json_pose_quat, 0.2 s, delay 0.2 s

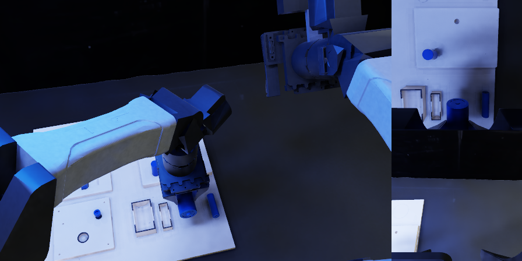R 337 -247 228, 74 2 -68, 2 -100 0, 74. L 230 -37 76, 26 -1 -97, 4 -100 2, 29. Camera -122 5 725, 61 -11 -78, -18 -98 0
{"right": {"position": [0.337, -0.247, 0.228], "rotation": [0.007, -0.915, -0.009, -0.402], "gripper": 0.074}, "left": {"position": [0.230, -0.037, 0.076], "rotation": [0.008, 0.991, 0.023, 0.130], "gripper": 0.029}}

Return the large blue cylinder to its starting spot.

{"right": {"rotation": [0.007, -0.916, -0.009, -0.401]}, "left": {"position": [0.234, -0.043, 0.051], "rotation": [-0.003, 0.991, 0.026, 0.128], "gripper": 0.000}}
